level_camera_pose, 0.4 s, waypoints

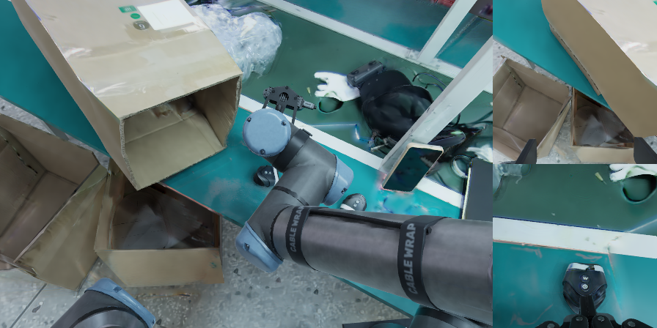R 104 690 439, 18 85 50, 94 0 -34, 2. L -392 323 269, -6 87 48, 100 3 8, 88. Camera 756, 4 88 46, 100 -4 0
R526673360518585550594500466002 L402581317494587548600503508088

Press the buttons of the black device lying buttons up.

R528674366523585548590500457002
